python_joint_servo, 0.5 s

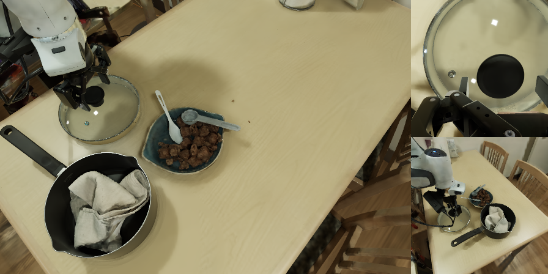R joints 21 11 -22 -155 18 164 -32, 401 -32 78, -1 1 -100, -26 97 1, 81. Camera 841 -171 599, -28 36 -89, 78 62 1
arm.servo_j([0.369, 0.194, -0.386, -2.697, 0.308, 2.867, -0.550])
arm.gripper.move(0.081)

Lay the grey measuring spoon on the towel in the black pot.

arm.servo_j([0.434, 0.365, -0.356, -2.296, 0.265, 2.630, -0.400])
arm.gripper.move(0.060)
